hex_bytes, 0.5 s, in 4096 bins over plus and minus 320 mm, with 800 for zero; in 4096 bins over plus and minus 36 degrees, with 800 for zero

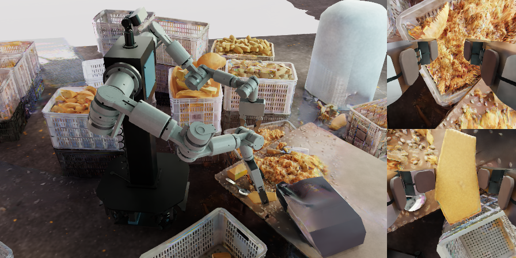R 358 1304 1276, 33 94 4, 16 -1 -99, 52. L 377 1274 1876, 8 94 33, 97 0 -22, 60. Camera 1675, 0 56 83, 100 0 0

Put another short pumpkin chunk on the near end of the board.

80F82F87B7CB820803B3780080080080080080066C
